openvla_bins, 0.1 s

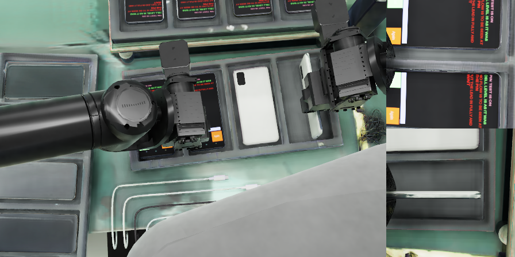R 232 -40 877, 7 17 98, 99 -13 -5, 9. L -17 22 915, -1 18 98, 99 -13 3, 11. Camera 929, 0 -19 -98

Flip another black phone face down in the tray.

122 128 128 127 115 131 0 128 128 128 128 128 128 0
